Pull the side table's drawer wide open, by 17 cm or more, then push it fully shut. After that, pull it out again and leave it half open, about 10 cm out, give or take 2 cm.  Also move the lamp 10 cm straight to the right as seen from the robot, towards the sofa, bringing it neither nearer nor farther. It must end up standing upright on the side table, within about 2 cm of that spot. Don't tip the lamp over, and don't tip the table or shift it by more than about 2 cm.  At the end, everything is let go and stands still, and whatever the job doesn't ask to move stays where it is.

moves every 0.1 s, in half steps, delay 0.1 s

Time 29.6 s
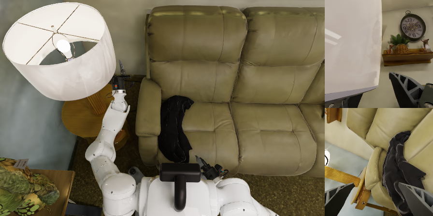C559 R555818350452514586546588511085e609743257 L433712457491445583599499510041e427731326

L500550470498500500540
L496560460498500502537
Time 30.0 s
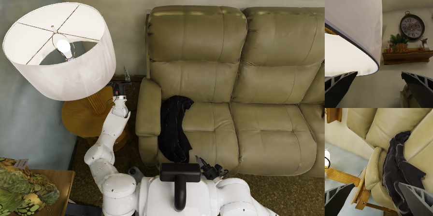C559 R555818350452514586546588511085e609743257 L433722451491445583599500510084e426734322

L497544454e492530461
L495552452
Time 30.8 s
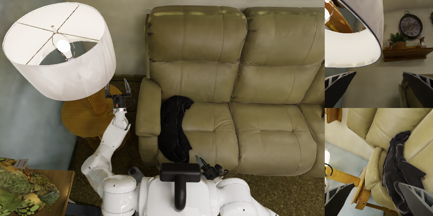C559 R555818350452514586546588511085e609743257 L432731439492445583600500510085e422740311

L498514484
L501510492
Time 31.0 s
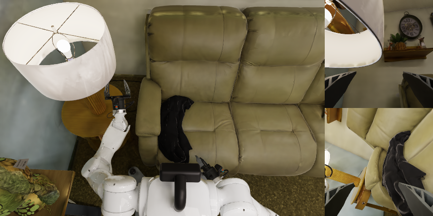C559 R555818350452514586546588511085e609743257 L432733437491446584599500510085e423741310

L499506490
L498504486
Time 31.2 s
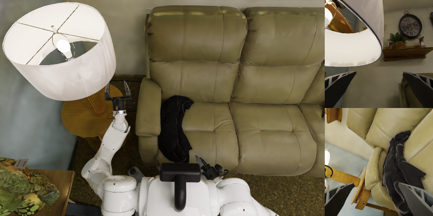C559 R555818350452514586546588511085e609743257 L432733437491446584600499510085e422742309

L498506484
L498504488e506512483
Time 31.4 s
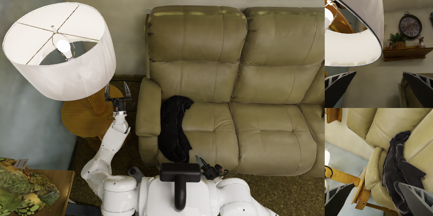C559 R555818350452514586546588511085e609743257 L432734435491446584600499510085e422742308

L497502492e508512489
L497504496
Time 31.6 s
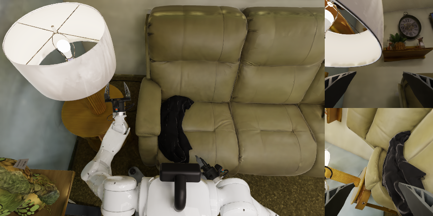C559 R555818350452514586546588511085e609743257 L432734434491445583599500510085e422743307

hold
hold
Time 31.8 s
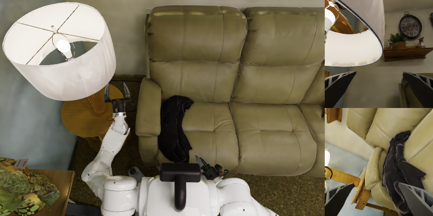C559 R555818350452514586546588511085e609743257 L432734434491446583599500510085e423743306

hold
hold
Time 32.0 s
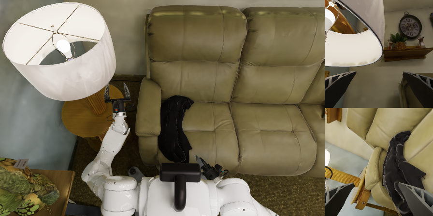C559 R555818350452514586546588511085e609743257 L432734434491446583599500510085e423743306

hold
hold
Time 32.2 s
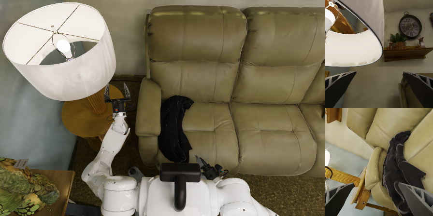C559 R555818350452514586546588511085e609743257 L432734434491446584599500510085e423743306

hold
hold
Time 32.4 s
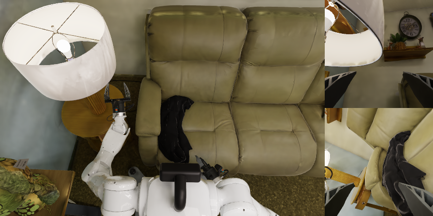C559 R555818350452514586546588511085e609743257 L432734434491446584599500510085e423743306

hold
hold
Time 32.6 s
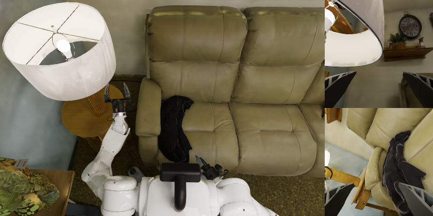C559 R555818350452514586546588511085e609743257 L432734434491446584599500510085e423743306

hold
hold
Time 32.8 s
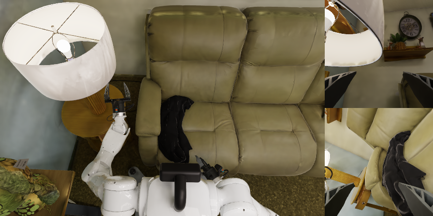C559 R555818350452514586546588511085e609743257 L432734434491446584599500510085e423743306

hold
hold
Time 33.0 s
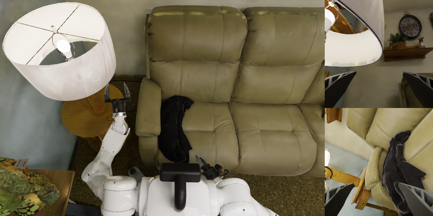C559 R555818350452514586546588511085e609743257 L432734434491446584599500510085e423743306

done
